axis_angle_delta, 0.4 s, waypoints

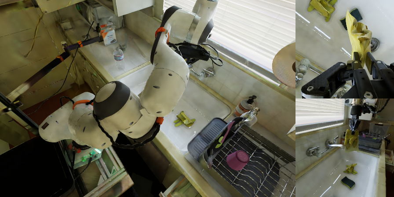R 599 -50 459, 0 13 -99, -67 73 9, 17. Camera 60 -463 1006, 36 50 -79, 81 -59 0

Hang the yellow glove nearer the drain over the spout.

position: 8.0 -0.7 2.7; rotation: -0.18 0.10 -0.98 32.4; gripper: 0.0
